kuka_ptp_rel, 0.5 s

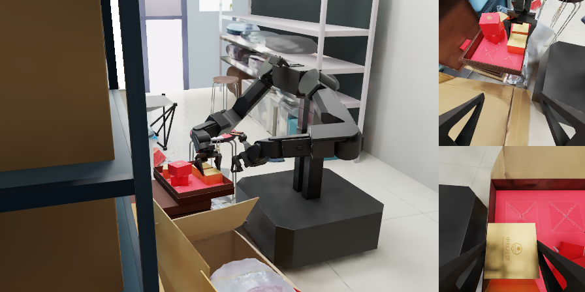R joints -38 16 46 -69 -36 61 48, 420 10 54, -5 65 -76, 100 8 0, 79. L joints 30 -66 -45 101 58 -43 -35, 366 248 165, 24 -65 -72, -94 -33 -2, 99. Camera 989 1685 829, -32 -88 -34, -94 34 0

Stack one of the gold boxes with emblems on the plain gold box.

R: PTP_REL {A1 -2.69, A2 1.74, A3 -0.37, A4 -5.93, A5 -13.14, A6 -2.60, A7 12.00}
R: GRIP(77.2)
L: GRIP(99.7)
